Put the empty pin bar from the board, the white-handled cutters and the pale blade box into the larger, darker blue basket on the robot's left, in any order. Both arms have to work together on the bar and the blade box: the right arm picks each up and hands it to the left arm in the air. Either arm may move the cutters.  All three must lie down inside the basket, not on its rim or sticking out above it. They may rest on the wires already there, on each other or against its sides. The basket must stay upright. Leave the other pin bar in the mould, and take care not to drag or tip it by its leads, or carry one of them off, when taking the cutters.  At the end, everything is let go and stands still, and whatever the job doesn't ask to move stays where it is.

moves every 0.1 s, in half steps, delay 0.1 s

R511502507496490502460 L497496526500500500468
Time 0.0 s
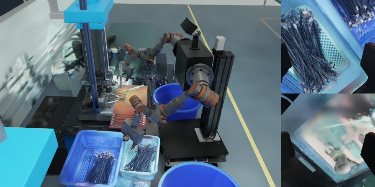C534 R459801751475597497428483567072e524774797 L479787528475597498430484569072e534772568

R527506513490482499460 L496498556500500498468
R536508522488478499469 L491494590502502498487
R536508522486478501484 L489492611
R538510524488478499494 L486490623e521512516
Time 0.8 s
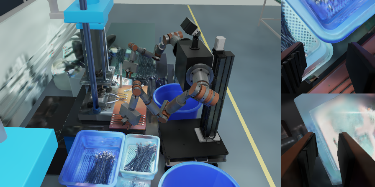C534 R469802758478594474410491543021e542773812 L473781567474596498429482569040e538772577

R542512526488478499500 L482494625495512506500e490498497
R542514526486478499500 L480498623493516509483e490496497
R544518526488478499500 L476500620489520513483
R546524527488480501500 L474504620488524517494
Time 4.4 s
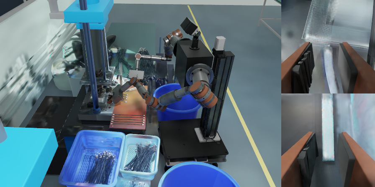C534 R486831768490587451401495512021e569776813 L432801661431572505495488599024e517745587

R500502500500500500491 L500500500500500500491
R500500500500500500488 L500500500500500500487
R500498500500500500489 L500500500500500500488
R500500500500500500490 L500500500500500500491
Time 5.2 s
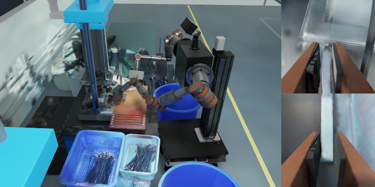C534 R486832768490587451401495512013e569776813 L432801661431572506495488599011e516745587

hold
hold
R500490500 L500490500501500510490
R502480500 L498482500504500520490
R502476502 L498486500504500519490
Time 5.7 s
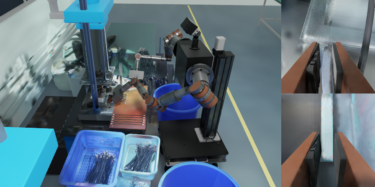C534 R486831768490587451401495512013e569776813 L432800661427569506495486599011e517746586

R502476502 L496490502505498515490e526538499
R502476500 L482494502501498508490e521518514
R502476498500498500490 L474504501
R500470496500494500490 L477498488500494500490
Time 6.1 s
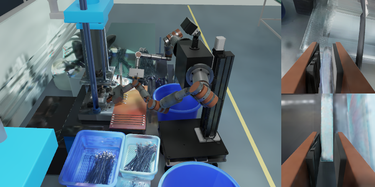C534 R486826768490587451401496512013e569775815 L430798661421562507496484599011e520751586

R500464496500494500490 L486496475500492502490
R499460494500492500490 L485500464
R499460492500490498490 L480500458e511534475
R497460492500490498490 L483502446e516548463
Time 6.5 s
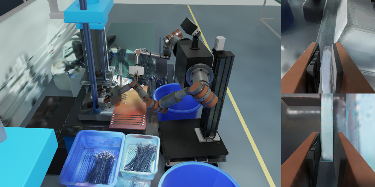C534 R487819767494587450400497507013e565773817 L426797656421561504493484598011e518751583

R497460492500492500490 L494508437
R499460492500492500490 L506504424
R499460490500490498490 L514502415
R497460492502490498490 L525502408500500498490e530562423
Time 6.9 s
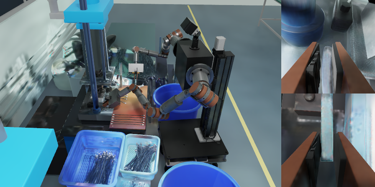C534 R487810765498587450400498501013e559771820 L425797642421561504493484598011e520760571

R495458491502490500490 L534498405498500496490e539562428
R497460492500492500490 L538486405499502486490
R499460492500492498490 L537468407498506480490
R499460492500490498490 L527464426498506484490
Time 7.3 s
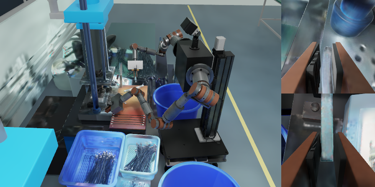C534 R487802763502587451400499494013e552767822 L433795623426567504493486599011e524769556

R497460490500490500490 L519474446497504486490e501504472
R497478494 L509488475499502494490e505504492
R498494500 L501496494
hold
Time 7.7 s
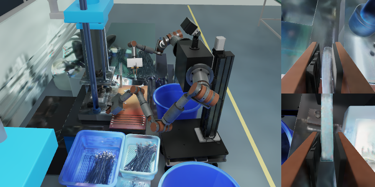C534 R486795761505587451401499489013e547765823 L436790613431572505495488599011e524770550

hold
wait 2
R500498478 L498498478
R500494456 L497494453
R501490430 L496490421
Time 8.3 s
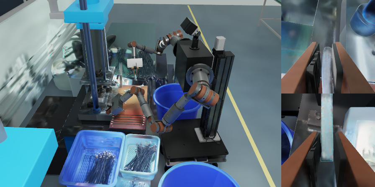C534 R487795759505587451401500489013e546765822 L436789610431572505495488599011e524770547

R501490410 L494486399
R498488399 L490488380
R498488397 L486490374500498498490e522506420
R494490395 L483492372e523502428
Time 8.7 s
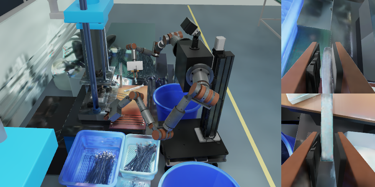C534 R487794740505587451401500489013e537768815 L434787589431572505495488599011e526770531

R495492393 L478496375500496496490
R493492393 L474502373500494496490
R493492393 L470502372500494496490
R493490393 L471504370498494496490
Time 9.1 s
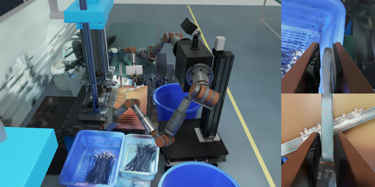C534 R486793718505587451401500489013e526772800 L429786563433574504493488599011e530769516

R493490393 L470502372498494496490e515484447
R493490393 L472502373500494496490e515484455
R493488393 L472502377502494496490
R491484393 L470502374500494496490
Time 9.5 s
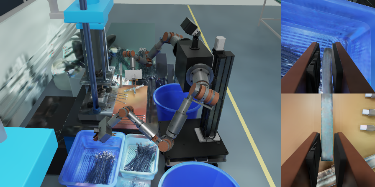C534 R484792696505587451401499489013e517775781 L423787537435576502489488599011e533764503

R491484393 L470502372498494496490
R490482395 L472512375498494496490
R490480395 L472524379500494496490e500480476
R488480394 L478558399e505498494
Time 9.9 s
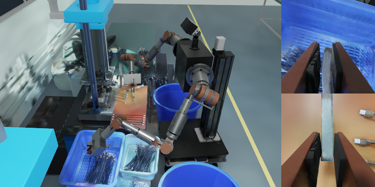C534 R482789675505587451401499489013e511774760 L417790511438578499485489598011e534758494

R490480395 L484586422
R490480395 L493602449
R490480395 L497604470
R490480397 L500586484
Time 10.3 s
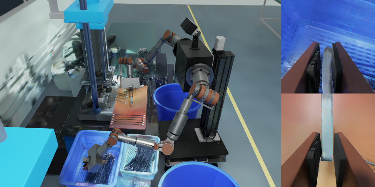C534 R479786653505587451401499489013e507769741 L413807495438578499484489598011e536759494

R492480397 L501564490
R494484415 L500546496e496514522
R495486433 L502540500e496512522
R497492466 L500522502
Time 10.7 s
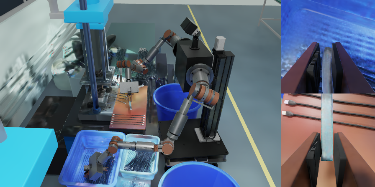C534 R477783634505587451401499489013e506763726 L413820494438579499484488598011e536762497

R501494488 L500506500
hold
hold
L500502500500500498520
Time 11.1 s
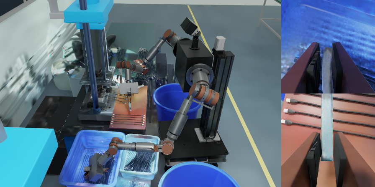C534 R477782630505587450401499489013e506761723 L413822494438579499484488598011e536763498

L500500500500500498520
L500498500500500500509
hold
hold
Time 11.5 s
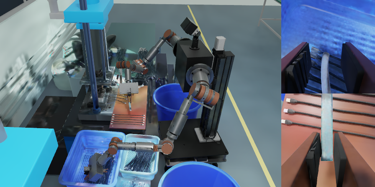C534 R477782630505587450401499489013e506761723 L413822494439579499484488598030e536763498

hold
L502480500
L502460500
L506428503
L514404505
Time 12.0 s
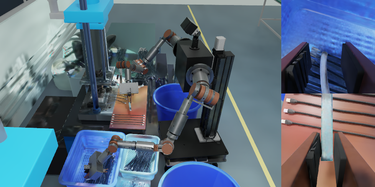C534 R477782630505587450401499489013e506761723 L414816494439579499484489598030e536762497

L519388512
L524382517500502502500
L536398544500516502500e509496487
L547416569498526502500e515504489
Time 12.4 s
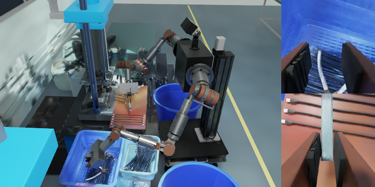C534 R477782630505587450401499489013e506761723 L419793498439579500486489598030e538759492

L555448592500536504500
L560474602498544504500
L562488607498544504500
L562492609498546504500
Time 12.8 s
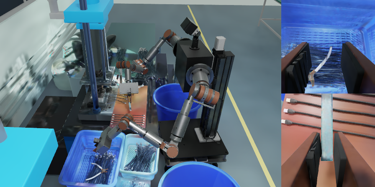C534 R477782630505587450401499489013e506761723 L431783518439577517514490598030e542760489

L564494609498546502500e515518510
L562492609498546502500e506520517
L561490613500546504500
L561492611500546504500
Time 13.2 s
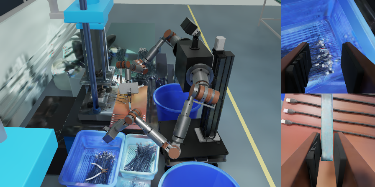C534 R477782630505587450401499489013e506761723 L444781542446577535547493588030e545763490

L562494609500546504500
L562492609498546504500
L563490611498546502500e475510532
L561490611498546502500e470512541
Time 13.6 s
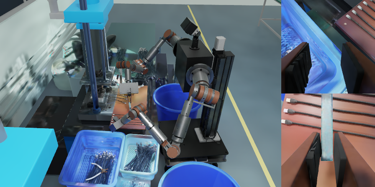C534 R477782630505587450401499489013e506761723 L457780565460577550575495566030e543764492

L561488613500546504500
L561488611500548504500
L560490606500546504500
L558490604500544504500
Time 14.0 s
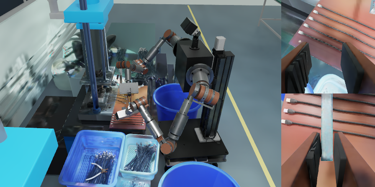C534 R477782630505587450401499489013e506761723 L471778588478576561593498537030e535765501

L550492587498536502500e462502557
L541492572498530502500e469502553
L522494540500516502500
L505498511
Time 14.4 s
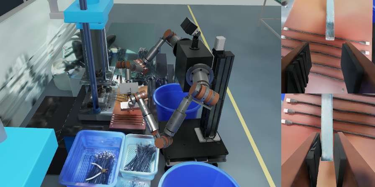C534 R477782630505587450401499489013e506761723 L481776605492577564599500513030e528765510

hold
hold
L498510516
L495520530
L494528540
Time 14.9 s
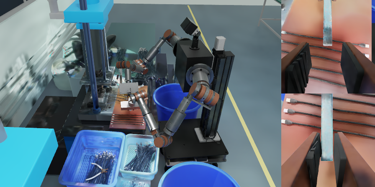C534 R477782630505587450401499489013e506761723 L480777608492577564599500512030e527765513

L494532544
L496530542
L496526538502498500500
L498514522502498500493
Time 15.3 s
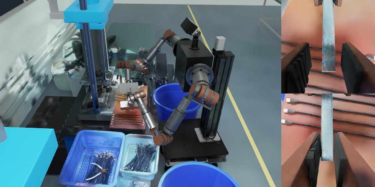C534 R477782630505587450401499489013e506761723 L479783616492576564599500512030e527768519

L501504506500500500493
L500500500500500500486
L500500500500500500486
L500500500500500500490
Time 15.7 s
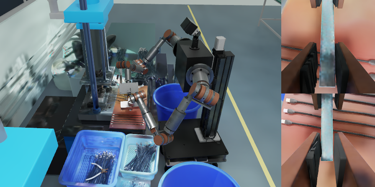C534 R477782630505587450401499489013e506761723 L479785618492576564599500513015e528769520

L500500500500500500491
L500500500500500500492
L500500500500500500495
L500500500500500500495
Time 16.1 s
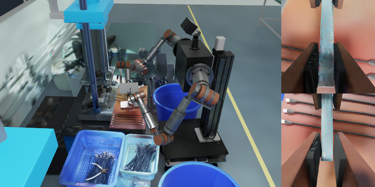C534 R477782630505587451401499490013e506761723 L479785618492576564599500513013e528769520

hold
hold
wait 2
R500500500500500500523
R500500500500500500523
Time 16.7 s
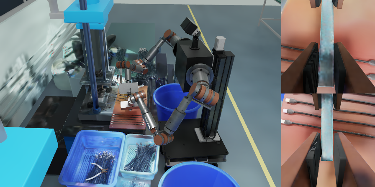C534 R477782630505587451401499489018e506761723 L479785618492576564599500513013e528769520

R500500500500502498511
hold
hold
hold
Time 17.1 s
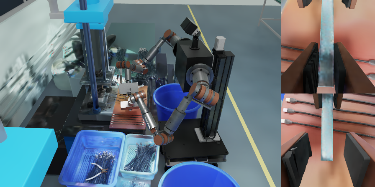C534 R477782630505587451401499489035e505761723 L479785618492576564599500513013e528769520

R496492518 L500498478
R494482536 L498496456
R500482562504510498506 L488494422498496500490
R506486581511518495506 L480492400498494500490
R514500586515526491500 L450498395496484498490
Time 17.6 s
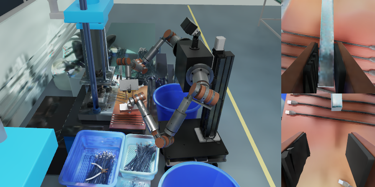C534 R477779640504588453400501494040e504762727 L477784607491577564599500514014e530767513

R520508582519534490500 L426504400494474495490
R522512581521534490500 L413506407494468497490e502490484
R522510579519534490500 L406506410492466497490e494492495
R524510579519534488500 L406508414492466495490
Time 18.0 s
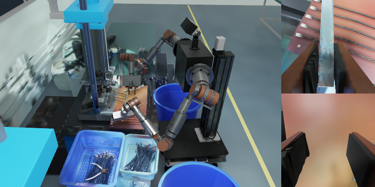C534 R482780658501594465402508519041e505765733 L462785586481579558595498532014e531764505

R524512579521534488500 L406506414494466497490
R522512579521534490500e492504535 L404506412494466497490
R522510579519534490500e485500545 L406506412492466495490
R522510583521534490500 L406506412492466495490
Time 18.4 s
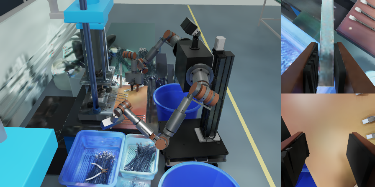C534 R487782675502598479412512546041e506767738 L442787568471583548583498555014e527759504

R524512581521536490500 L406506412494468497490e468474517
R524512579519536488500e494502542 L410526419494470497490e472482523
R524512579519534488500e471484571 L415546427494470497490
R522510583521532490500 L443582448496480498490
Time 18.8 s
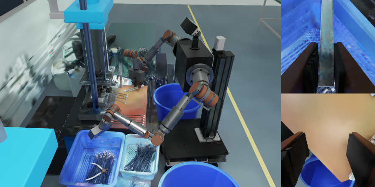C534 R493785692507599493428510569041e504768747 L422791549462586535567499574014e521754507

R520510582523534490500 L467608473498490498490
R522514581521532490500e480476578 L487618489
R522516583519530490500e488482579 L496610498
R517522570515522493500 L502588500e507526529
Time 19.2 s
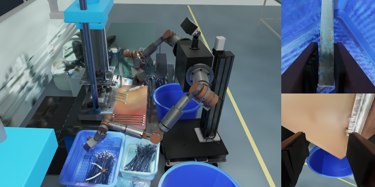C534 R498787709515599506449503586041e500764763 L414812543460586531562500579014e520756512

R513528556508512497500 L502566502e505520527
R512530543502504498500e507490569 L500548504
R510532537e503480575 L502540500
R503518526 L502520500
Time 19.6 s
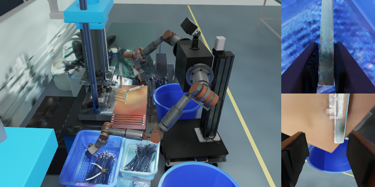C534 R501793720518598508455500589041e501763775 L414826543461587531562500579014e521759516

R501504510 L500506500
L500500500
hold
hold
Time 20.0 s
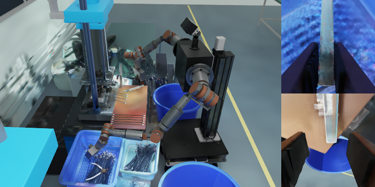C534 R501794722518598509455499589041e502762780 L415828543461587531562500579014e521759517

hold
hold
R500516504500496500489 L500500500500500500517
R499532508502490500489 L500500500500500500517
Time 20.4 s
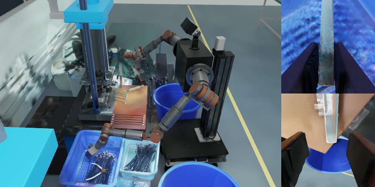C534 R501795722518598509455500589037e502761781 L414828543461587531562500579018e521759517

R501530508502492498500e493480529 L500500500500500500507
R502522504e487470531
R497518506 L500480500
R500518504 L502462500
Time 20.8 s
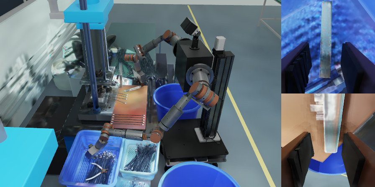C534 R501800723518598510451500587030e501759785 L415827544461587531562500579030e521759516

R500510502500498500469 L506436501
R500504500500498500469e487478513 L510414503
R500502500500500500483e482472514 L514396505
R498500502500500502483 L517388510
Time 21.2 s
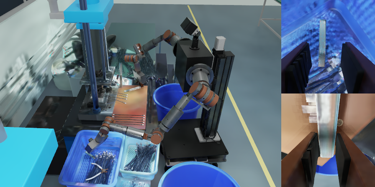C534 R501802723518598510450500587017e500757787 L417812545461587531562499579030e521758513

R498500502500500500483 L515392510e494490497
R500500502 L513398509e490488503
L511420509
Re489482507 L507440507
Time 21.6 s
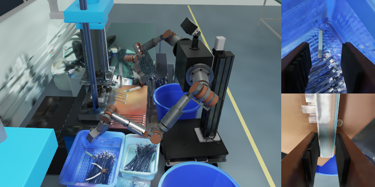C534 R501802723518598510450500587017e499755788 L421791546461587531562500579030e520756512

Re489482507 L504470502
L500490500
hold
hold
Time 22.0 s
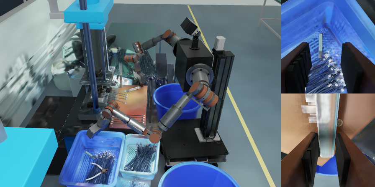C534 R501802723518598510450500587017e498753788 L421785547460587531562501579030e519754511

R500480498 L518498518502506502510
R499458494 L537496534504514502510
R490442475500492502490 L559494550504522502500
R486434456500484502490 L572490563504526502500
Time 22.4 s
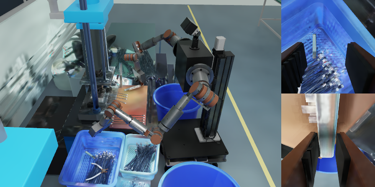C534 R501797723518598512450499587017e496751785 L427784552462586535567500574039e522757511

R474454419498466502490e447456410 L579492570506528503500
R463476392498452500490e449450388 L581492570506530503500
R457482383500448502490 L583492571506530503500
R460484381500446502490 L583490573506530505500e524534520
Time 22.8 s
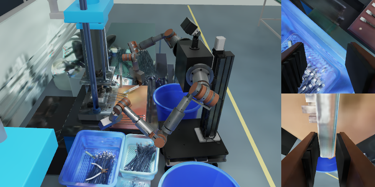C534 R495789705514598516428500570017e487743766 L443781566468583545581499558039e527763511

R462484380500446500490 L583490575506530505500e522532526
R462484380500448500490 L583490577508530503500
R460484381500448502490 L583490573508530503500
R462484380500448502490 L583488573506530503500
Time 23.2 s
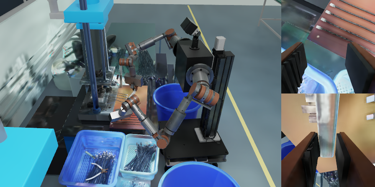C534 R486786681507598520406500535017e484734740 L461779582477580555592499539039e531769515

R463486384500450500490 L581490570506530503500
R465486388498452500490 L577490570506530505500
R473486411500462502490 L563492556504524502500e509518535
R481488432500470502490 L550494543504518502500e507516533
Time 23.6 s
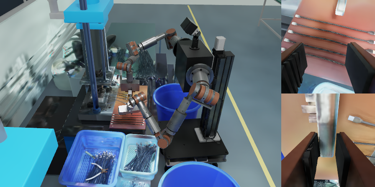C534 R478784657500598521400500499017e487724719 L478777596489578562598500518039e533772519

R489494465500484500490 L526496525504510500500
R499498490 L507500507
hold
hold
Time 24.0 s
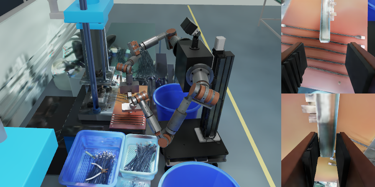C534 R476783650497598521401499489017e490720711 L483776601492576564599500512039e534774523

hold
L496512516
L495522532
L496530544
L493534548
